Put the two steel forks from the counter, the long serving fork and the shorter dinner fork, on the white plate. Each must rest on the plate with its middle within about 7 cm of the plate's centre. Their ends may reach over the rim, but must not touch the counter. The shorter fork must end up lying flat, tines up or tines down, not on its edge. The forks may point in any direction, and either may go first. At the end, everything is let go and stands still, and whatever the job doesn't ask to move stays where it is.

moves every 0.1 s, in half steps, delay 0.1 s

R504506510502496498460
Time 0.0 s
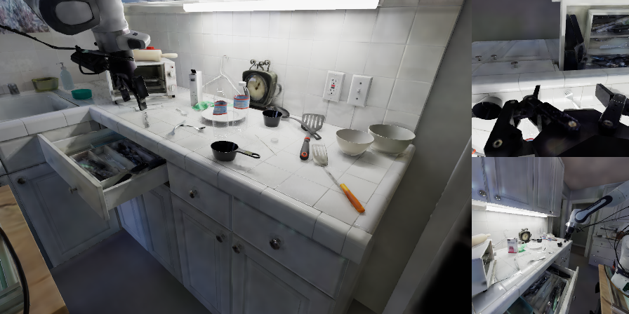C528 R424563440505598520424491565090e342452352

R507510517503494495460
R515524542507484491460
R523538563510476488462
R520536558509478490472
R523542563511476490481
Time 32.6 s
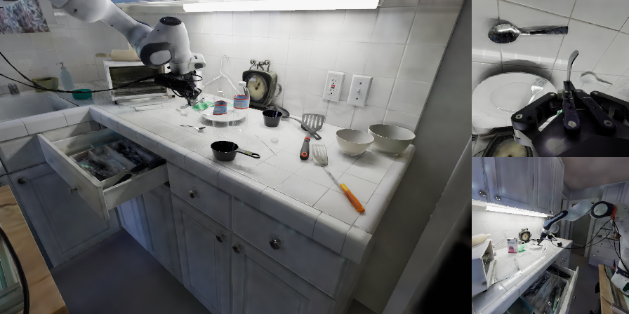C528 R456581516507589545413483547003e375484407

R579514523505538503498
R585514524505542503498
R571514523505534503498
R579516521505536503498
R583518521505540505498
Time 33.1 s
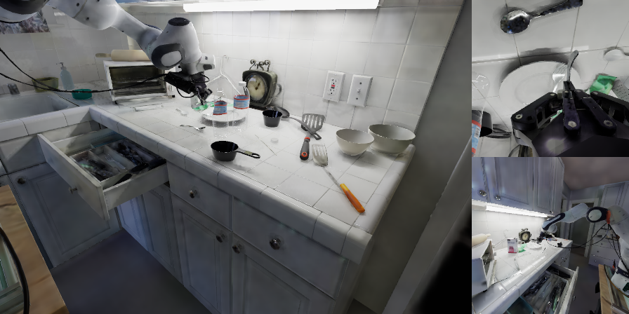C528 R469581517515588544427480565003e378491410

R570518519505534503498
R564528518505530503498
R554538517503526504498
R545536515503520504498
R533542513501514504498
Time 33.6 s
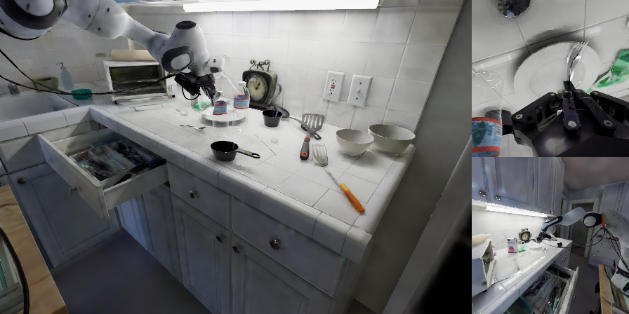C528 R481583519523587543442477578003e381499414

R522544511500510502498
R517544507500506502498
R515540506
R513536504
R513532504
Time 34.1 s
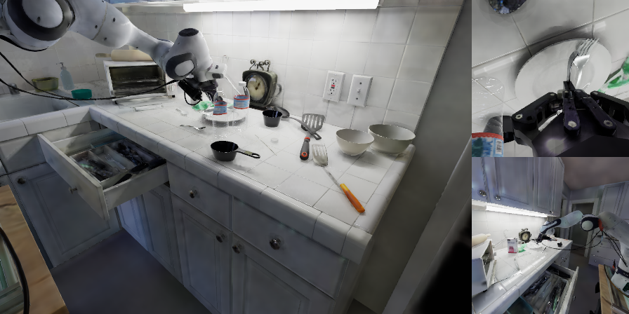C528 R482589520524588542444477580003e382504416

R512532502
R512532502
R511526502
R511522502
R511516504
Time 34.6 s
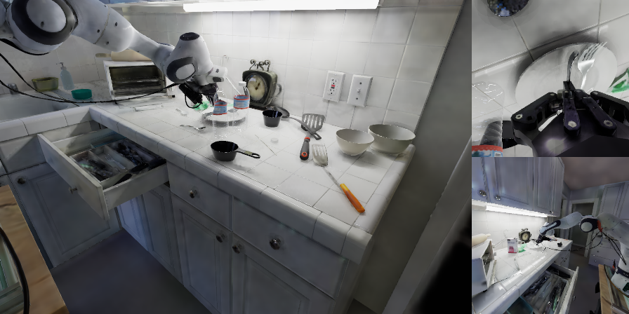C528 R482591520524588541444478580003e383506416

R511514504
R511514504504504501522
R511514502504504501522
R509514503504502501520
R505510505504502501511
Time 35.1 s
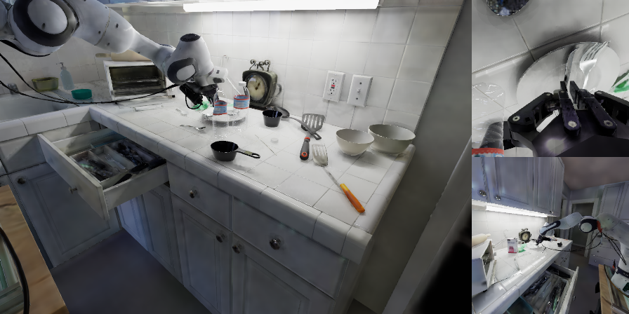C528 R484592520524588541445477580022e383507416

R501506506
R499500504
R496498503
R498496500
hold
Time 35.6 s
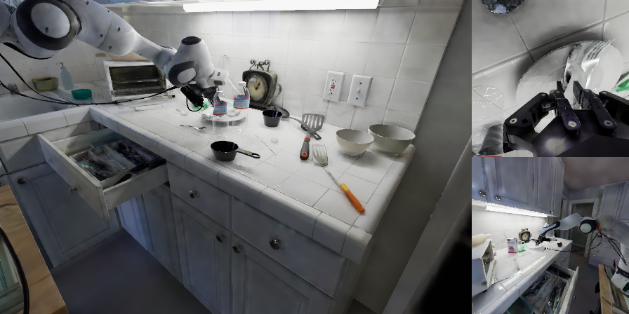C528 R484593521524587543446476580025e384508416

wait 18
R495490493
R492480489
R481450481
R470424477
R455406475
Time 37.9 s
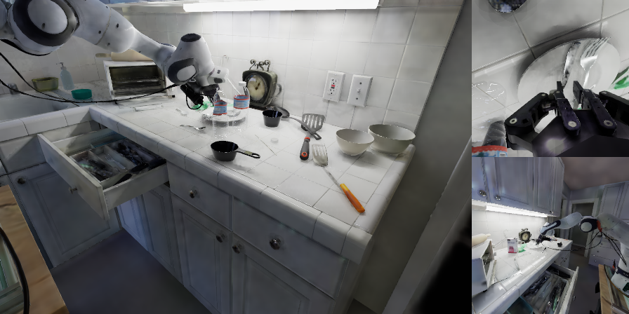C528 R484588519524587543446475580025e382503415

R447396474
R453418475
R461442474494500499500
R477474473492502499500
R488496476492502499500
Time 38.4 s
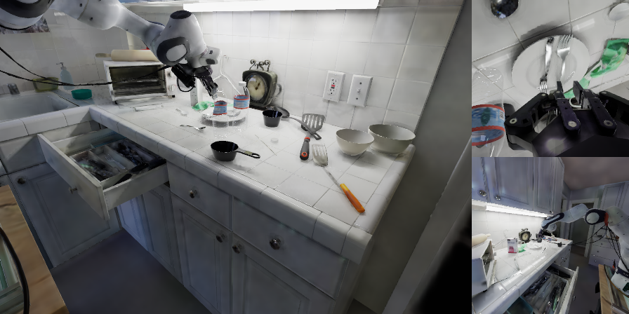C528 R476572518523586546445473579025e377491411

R497506480492502499500
R501506484492502499500
R504502487494502499500
R504500489494502499500
R501498494
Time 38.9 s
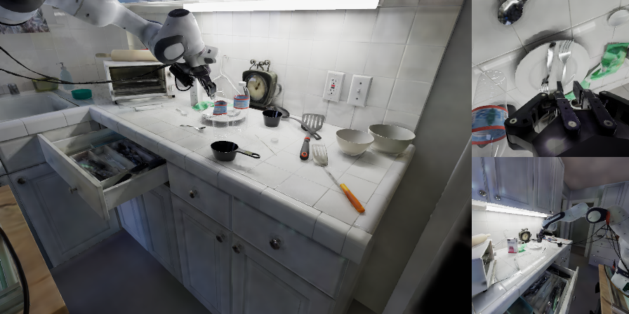C528 R476573516524587544444475579025e376489411

hold
hold
hold
hold
hold
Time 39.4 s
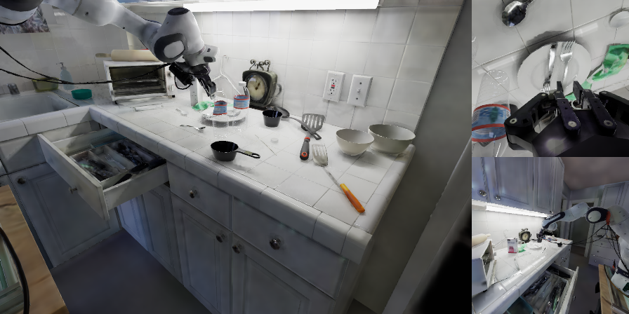C528 R476572516524587542445476580025e376489411

hold
hold
hold
hold
hold
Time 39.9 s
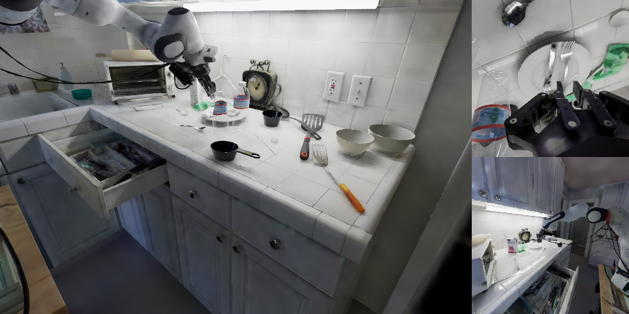C528 R476572516524588542446476580025e376489411

hold
hold
hold
hold
hold
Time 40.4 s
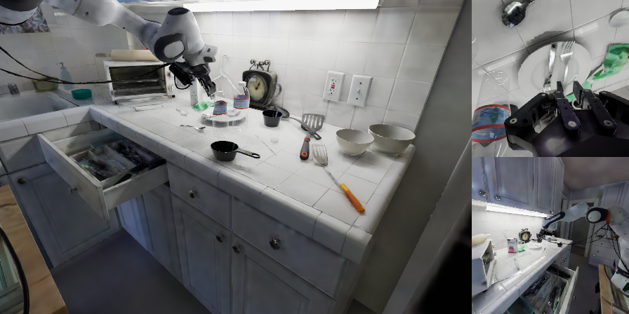C528 R476572516524588542446476580025e376489411

hold
hold
hold
hold
hold
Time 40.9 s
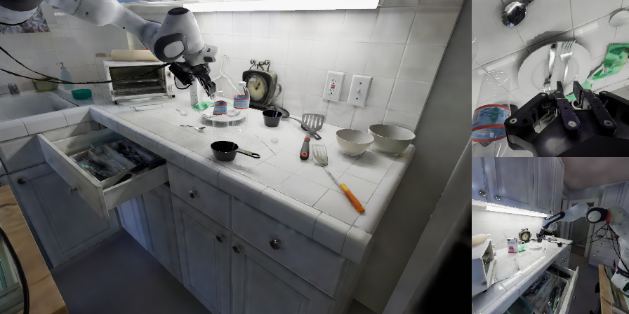C528 R476572516524587542446476580025e376489411

done
